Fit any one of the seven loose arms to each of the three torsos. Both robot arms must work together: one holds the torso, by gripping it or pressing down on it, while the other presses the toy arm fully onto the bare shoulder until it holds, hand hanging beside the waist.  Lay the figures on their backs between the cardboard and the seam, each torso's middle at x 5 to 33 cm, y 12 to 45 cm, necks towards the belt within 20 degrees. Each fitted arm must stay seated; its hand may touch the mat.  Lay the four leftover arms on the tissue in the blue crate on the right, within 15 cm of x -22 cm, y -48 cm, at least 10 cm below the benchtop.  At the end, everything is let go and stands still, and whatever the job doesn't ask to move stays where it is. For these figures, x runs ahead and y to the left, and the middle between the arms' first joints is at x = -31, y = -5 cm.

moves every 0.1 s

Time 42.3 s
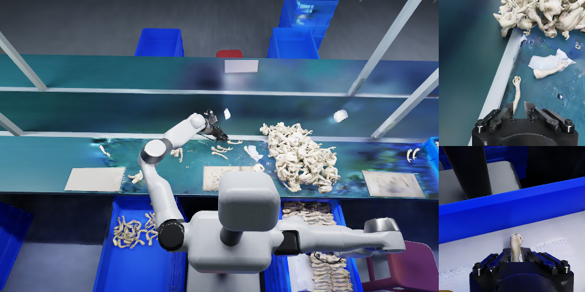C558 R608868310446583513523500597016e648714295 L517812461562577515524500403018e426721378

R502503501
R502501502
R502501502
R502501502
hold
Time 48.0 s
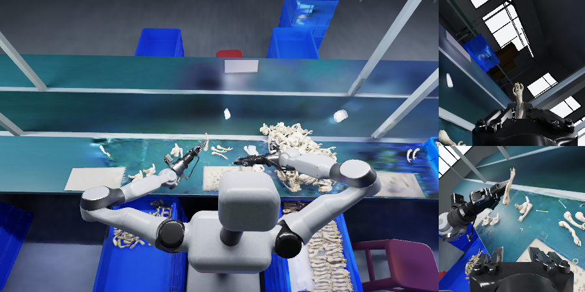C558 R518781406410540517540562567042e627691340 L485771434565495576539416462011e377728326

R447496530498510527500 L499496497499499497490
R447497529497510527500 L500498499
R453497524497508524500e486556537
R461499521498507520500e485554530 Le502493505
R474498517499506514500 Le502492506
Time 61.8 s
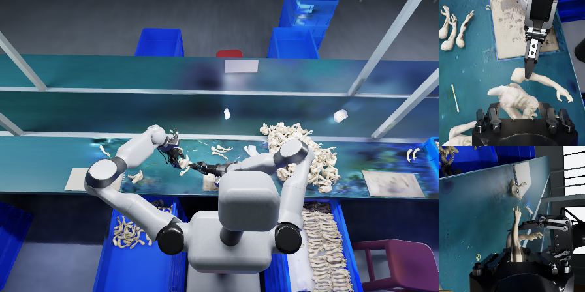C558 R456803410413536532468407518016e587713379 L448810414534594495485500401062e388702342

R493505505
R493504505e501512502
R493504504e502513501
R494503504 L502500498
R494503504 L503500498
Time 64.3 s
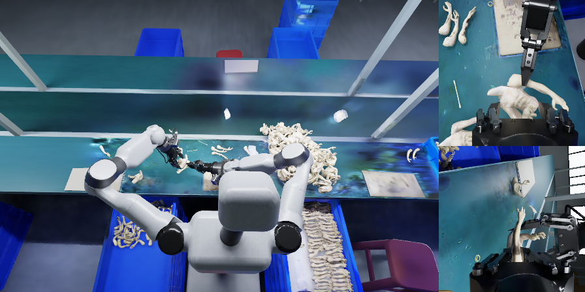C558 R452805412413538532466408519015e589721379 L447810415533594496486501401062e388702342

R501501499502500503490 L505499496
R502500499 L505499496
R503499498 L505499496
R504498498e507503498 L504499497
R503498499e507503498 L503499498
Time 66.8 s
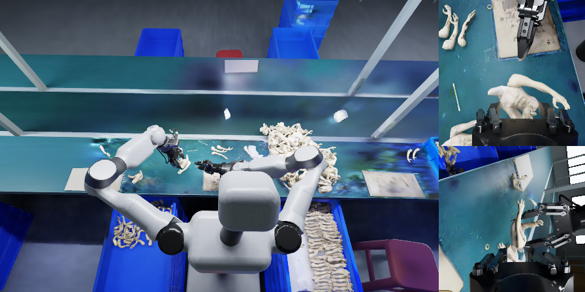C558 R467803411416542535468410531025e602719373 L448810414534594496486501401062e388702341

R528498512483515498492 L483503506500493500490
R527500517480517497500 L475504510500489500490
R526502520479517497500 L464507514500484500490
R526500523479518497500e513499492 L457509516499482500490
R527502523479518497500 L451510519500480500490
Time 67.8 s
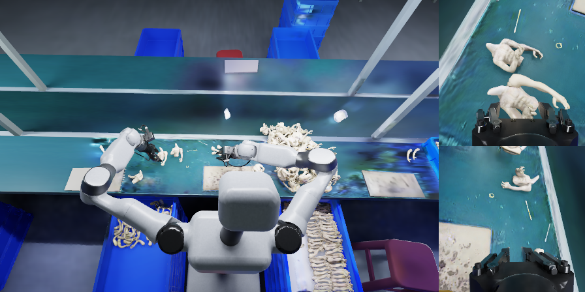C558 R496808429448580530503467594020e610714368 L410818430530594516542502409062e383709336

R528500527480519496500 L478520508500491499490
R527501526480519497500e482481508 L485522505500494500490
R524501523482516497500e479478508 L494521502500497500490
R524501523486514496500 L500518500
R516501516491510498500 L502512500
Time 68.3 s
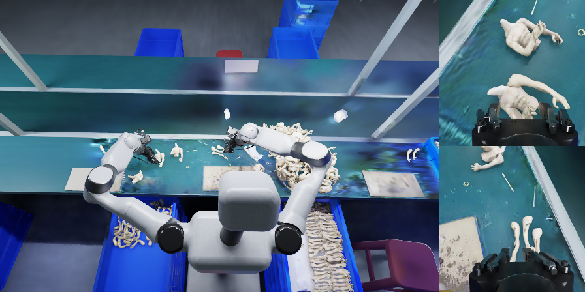C558 R508809438459590516529497596020e603708371 L404828432528594518549502413062e384713339

R509500510494506499500e486485504 L502507501
R504501503496503500500e488485502 L501502501
R503499505
R501500502
hold
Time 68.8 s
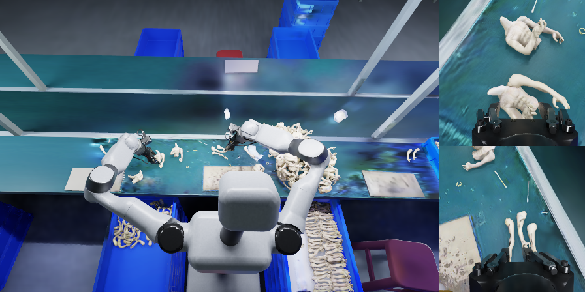C558 R510809440460591513533501594020e599705372 L404829432529594518549502413062e384713339

hold
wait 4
R499503500501499501500 L501500500500500500527
R497506500501499502500 L501500500500500500527
R495516501502500505500e498502501 L501501500500500500523
R492522502503500507500e498506502 L502500500499500499508
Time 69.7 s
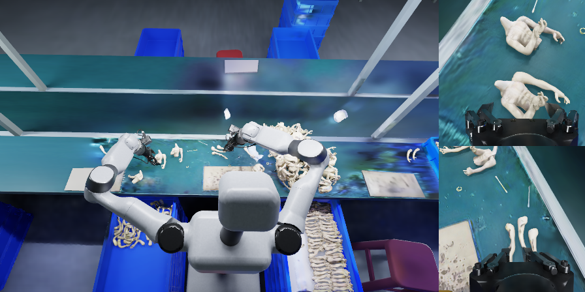C558 R507813441454588516532500595020e599707372 L404829432529594518549502413086e384713339

R492529500502499506500 L500495499
R487530501502499506500 L496489499
R488529504501500503500 L491476496
R487525504 L488467493
R489516506 L486456492
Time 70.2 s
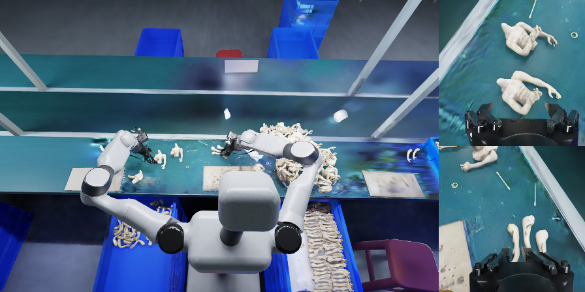C558 R501827442449584516531501595020e596715376 L402819430529594517549501413087e382711335

R493512505 L485450491
R496507505 L486452493
R496505503 L487457494
R498502502501500500480 L491471495
R499500501501500500480 L493482497
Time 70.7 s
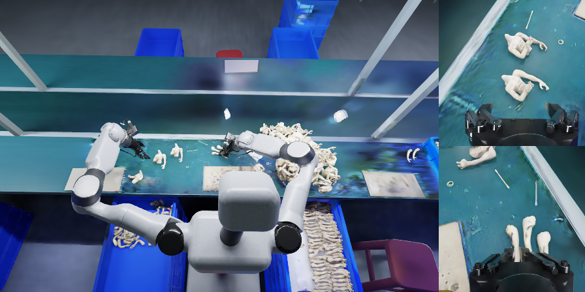C558 R499830443449584517531500595011e593718377 L396799427529594518548501413087e379706326

R500499501501500500488 L496493497
R500499501500500500490 L498498498
R500499501500500500490e497496501 L498500498
R500499501500500500490 L499500498
hold
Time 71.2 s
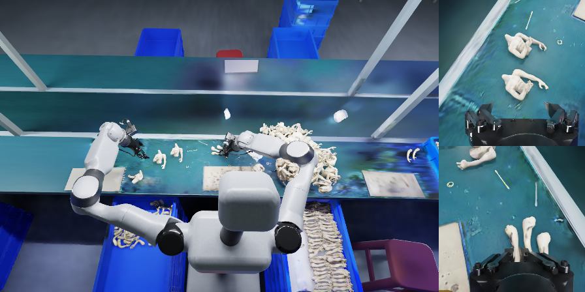C558 R499830443449584517531500595011e593717377 L396798427529594518549502413087e379706326

hold
hold
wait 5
R500494500 L503501501500501500460
R500488500 L507501502500501500460
R504478495 L519502505500503500460
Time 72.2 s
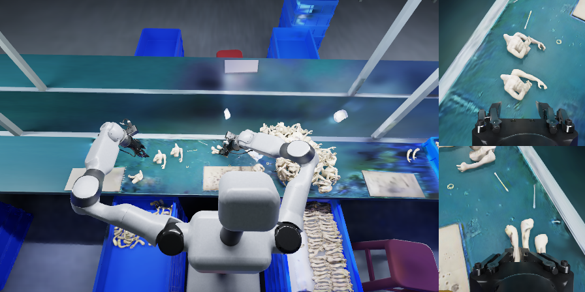C558 R499826443449584517531500595011e594714376 L397798427529594517548501412053e380706327

R508471490500500499490 L528503507501504499460
R518471481499500497490 L540504510501506499471
R525475474499500497490 L546506510500507499483
R537484464498501495490 L554506512500509499500
R544490456497500494490e529469473 L555506512500508498500
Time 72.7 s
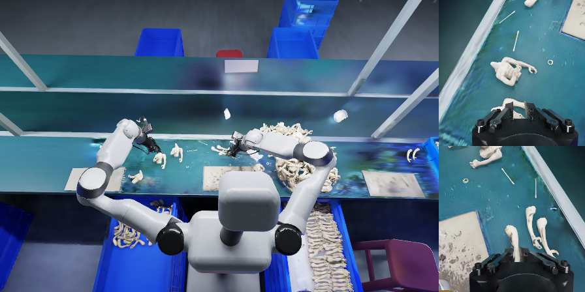C558 R513815432454588516533500594011e606703367 L418801432533593515538501408018e384704335

R545492451497500494490e528468470 L555507512500508498500
R547492452497500493490 L555507512500508499500
R547493450497500493490 L556507512500509499500
R546492451498500494490 L556507513500509498500
R547492451497500494490e522473459 L555507513500508498500
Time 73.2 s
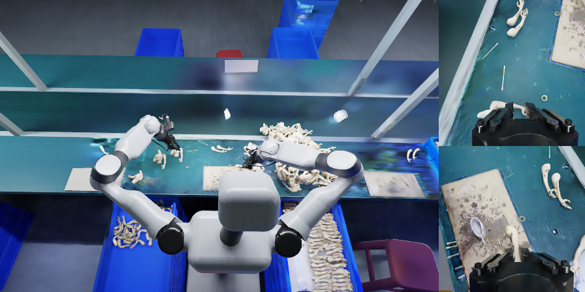C558 R537811409465593513534500594011e621691349 L445804437537592509525500403018e393703349

R547491452497500494490e517470458 L554507514500508499500
R548490453498500493490 L555506514500508499500
R548492452497501493490 L555506514501508498500e525510529
R545492451497501494490 L555506514501508498500e525512528
R546492453498500495490e511481446 L555507514500508498500
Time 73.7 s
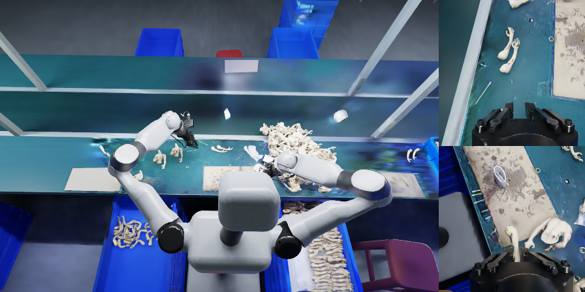C558 R562806385476597509535500594011e631683324 L472807443540592504511500401018e406706363

R543500452498498498490e507482447 L554506513500508498500
R543508453499497499490 L551506512500507498500
R537521451500495504490 L541505510500506498500
R533527452501493508490e505499458 L535504509501505498500
R534531450500493509490e499494472 L522503507
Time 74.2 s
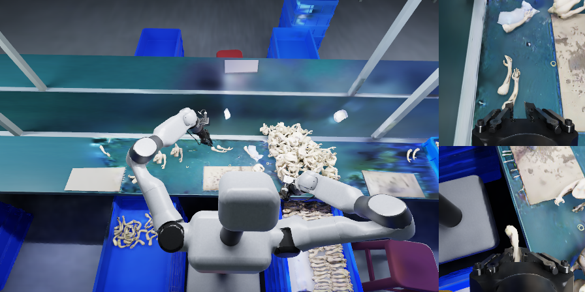C558 R581814362470595507525501597011e635679301 L492809447542591500500500400018e419709373

R537532451500493508490 L516501504500502499500
R538533453500493508490 L507500503
R539533453500493508490 L504500502
R539533454501494508490 L502500501
R540533453501494508490 L503500500
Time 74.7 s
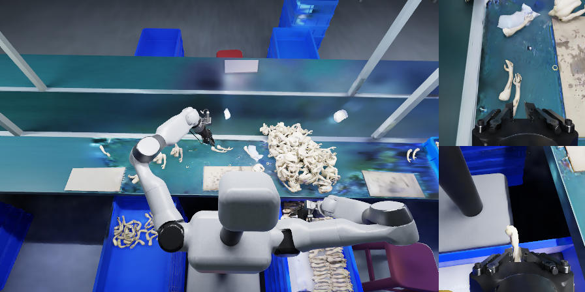C558 R598830338454589504510500600011e636682298 L494810448542591500499500400018e421710374

R537536457500494507490 L503500500
R535539461500494506490 L502500500
R525544473500496504490
R519548480500498502490
R508552491
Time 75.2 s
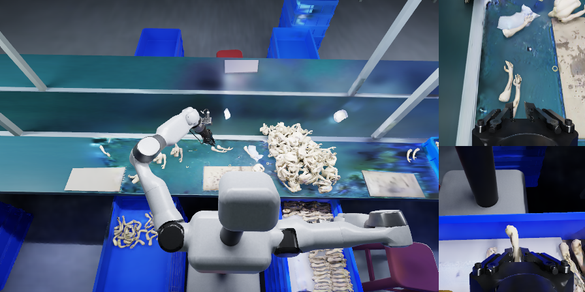C558 R610851324446584501502500600011e645701298 L495810448542591499499500400018e421710374

R506555495
R502548500
R503541501
R503527501
R502517500
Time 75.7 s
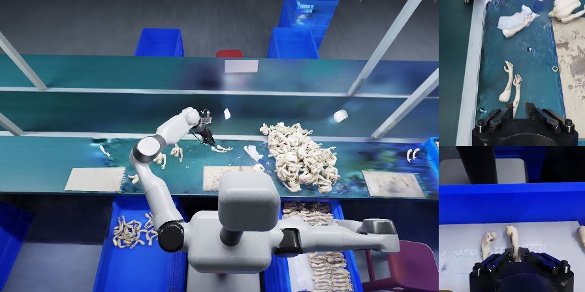C558 R610871323446584501502500600011e649721296 L495810448542591499499500400018e421710374

R503507501
R500503500
hold
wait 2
R500500500500499500515 L502503500
R500500499500499500515 L503507500500501500500
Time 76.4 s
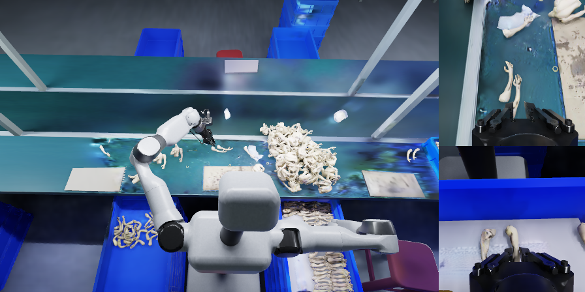C558 R611872323446584501501500600016e649722296 L495810448543590499498500400018e422711375

R500500500500500500513 L506515500500504500500
L507522501500506501500
R499495500 L508528500500505501500
R500489500 L509531500500504501500
R500475500 L508529500
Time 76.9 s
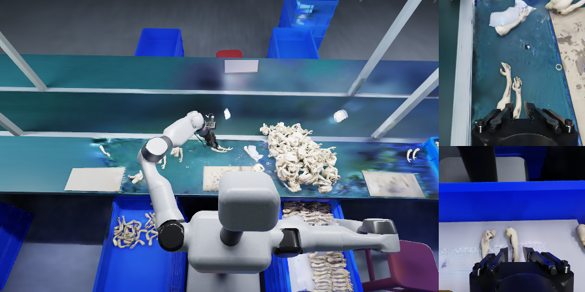C558 R611869323446584501502500600025e648718296 L500821448543590496490500400018e428717378

R499465500 L509527500
R498454499 L506520500
R497448498 L504515499
R498452498 L501510500
R497458498 L500508500
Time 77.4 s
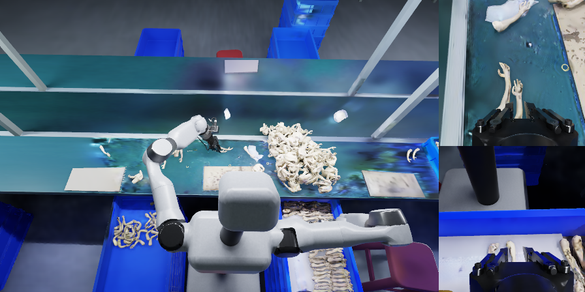C558 R612846323446584501501500600025e644697299 L504829448542590496490500400018e431722380

R496471499 L499505501500500501482
R498481499 L499502501500500501482
R497491499 L498501500500500500489
R499497500 L498501500500500500490
L497501500500500500490
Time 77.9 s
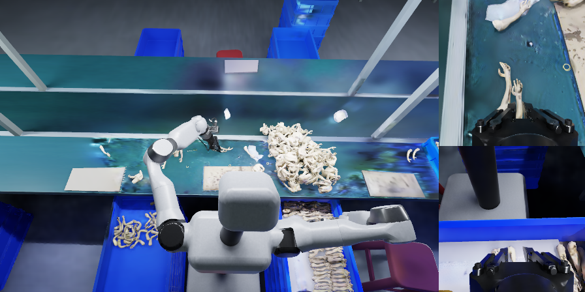C558 R611840323446584501501500600025e641690299 L504830448542590496490500400011e432722380

L498500500
L498500500
hold
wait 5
R498497504499501499520 L500497500
R495495508499502498520 L500493499
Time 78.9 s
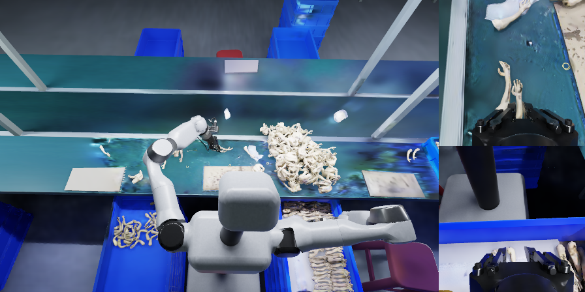C558 R610839324447585501503501600036e640688299 L503829448542591496490500400011e431722380

R488488519500503496515 L500484500
R481482525500504495500 L500476501500499500490
R472474537499506493500 L500470500499496497490
R467471542499507492500 L500469498498494494490
R463468546500507492500 L496472497497492490490
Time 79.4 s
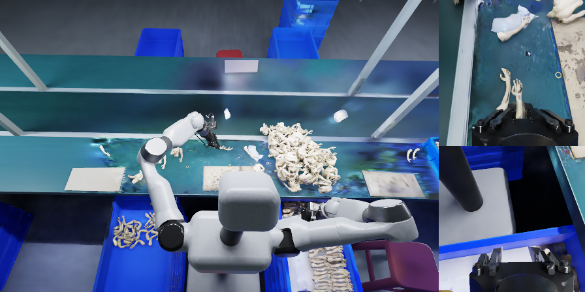C558 R602830339457590504514502599045e635679299 L503819447545589496495498400011e427717378

R463469544499507491500 L496473495496490488490
R463468545499507491500 L493476494495487485490
R463468545499507491500 L494476494495486483490
R464469546499507491500 L492479493494485483490
R464469546499507491500 L493480491493485483490
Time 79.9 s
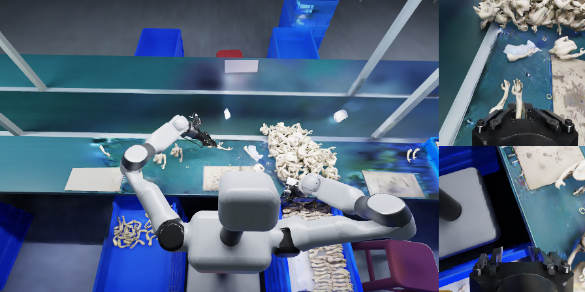C558 R584813364477597507533501595045e632676303 L499805445570572503518486403011e407719367

R462471544499507495500 L494480491493485483490
R461472543499506498500 L493480491494485483490
R461476542498507504500e479485542 L493479491494485483490
R458478540498507509500e474480539 L493479491494485483490
R458482537498507515500 L493479491494485483490
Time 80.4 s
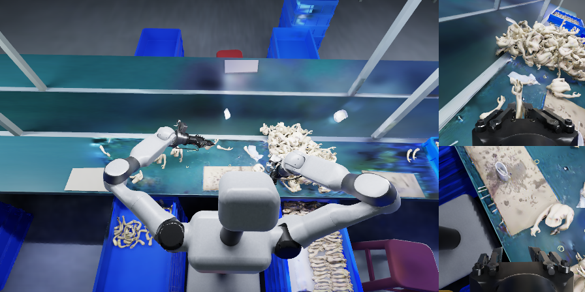C558 R563801383471595505544509589045e628675320 L495795441585549518537467413011e392725353

R454483534498506520500 L493479490494486483490
R453485531497507525500e503517522 L493480491493486482490
R451485530497507527500e504521523 L493480491493485482490
R453487529496507527500 L492481491494485483490
R451486528496507527500 L493479490494486483490
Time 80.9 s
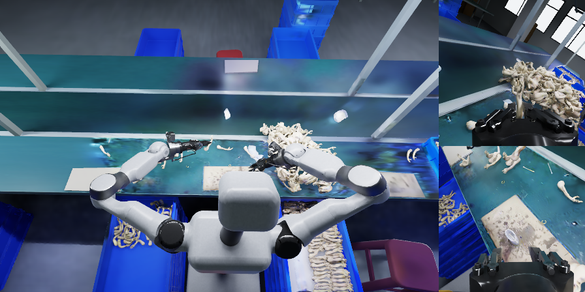C558 R537792398431572506545535582045e630686332 L490784438589524538545445429011e382729337

R451487528497507527500 L493479490494486483490
R450487528497506528500e501539530 L493480490493486483490e490495476
R451488527496506528500e498542533 L494482490493486484490e492493480
R452488528496507527500 L494484491494487486490
R451488527496507527500 L495486492495490488490
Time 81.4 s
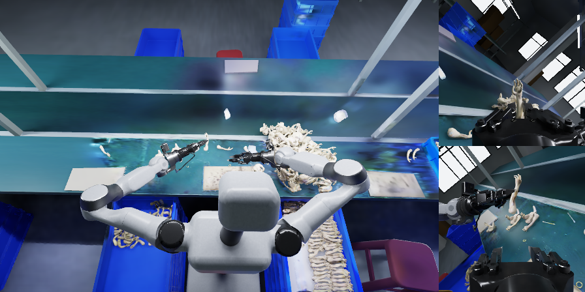C558 R511784412406530514530559575045e628704348 L485773435582505558542426447011e377728326

R451488526496506527500 L497489493496492490490
R458491522497505523500 L498493496497495493490
R465493519498505519500 L499496497498497496490e500493499
R477495513498503513500 L499497499e501491502
R485498508499501508500e493522508 L501499499
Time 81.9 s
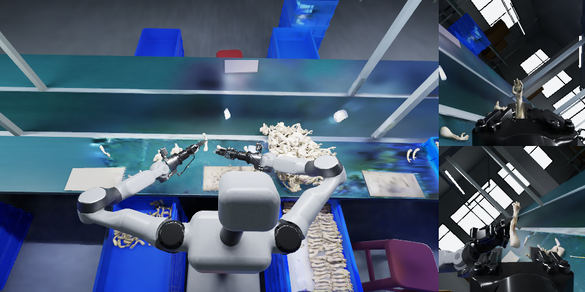C558 R494779421402498520513570570045e620721361 L484771433577500563539421453011e376727323

R494498506500501504500e498513502 L502499500
R497500502
hold
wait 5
R495498501
R490497503500501499500
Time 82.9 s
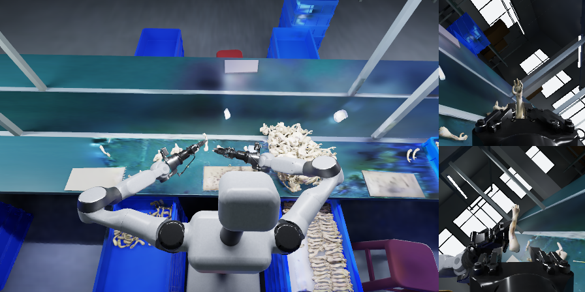C558 R492779423402496521512571570045e618724362 L485771433577500563539421453011e376726324

R483496505
R479495504499502500500
R480496503
R484499501
R488500502
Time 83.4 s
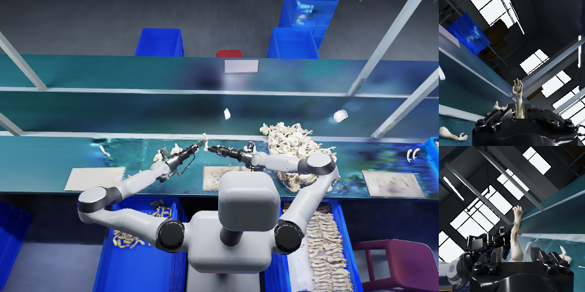C558 R483777425403496523514571569045e614724366 L485771433577500563539421453011e376726324

R490500503
R495500503500500499460
R498501501500500499460
R501501501500500500466
R501500500500500500482
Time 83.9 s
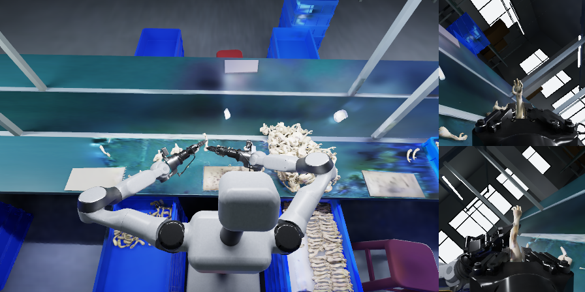C558 R481777425403497523514571569019e613724367 L485770433578500563539421453011e376726324

R500500500500500500482
R500500500500500500482
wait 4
L500500500500500500524
L500500500500500500524
L500500500500500500520
L500500500500500500506
